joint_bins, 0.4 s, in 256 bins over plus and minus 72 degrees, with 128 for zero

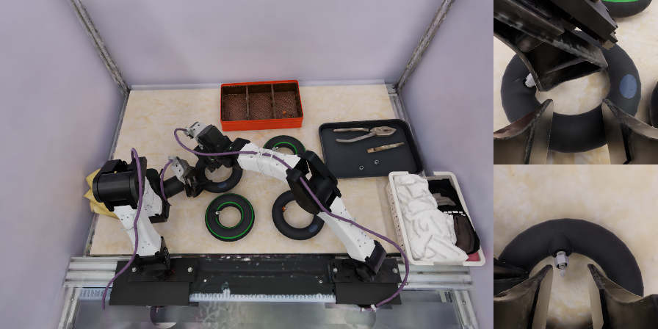R joints 54 138 113 -21 6 1, 369 179 54, 47 51 -72, 76 -65 3, 35. L joints 6 111 14 84 61 11, 308 195 53, 56 -82 -12, -82 -57 1, 50. Camera -160 10 979, 48 4 -88, 1 -100 -4

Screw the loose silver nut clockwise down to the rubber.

128 129 131 127 126 124 102 128 128 128 128 128 128 150
